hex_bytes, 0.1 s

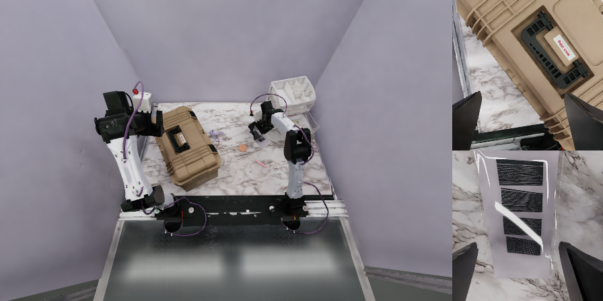R 230 913 640, -23 93 28, 78 1 63, 85. L -305 582 437, 11 71 70, 99 0 -15, 86. Camera 953, 1 87 49, 100 -1 0

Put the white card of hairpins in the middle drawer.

7CF7F980E7F67BD80202D800800800800800800000
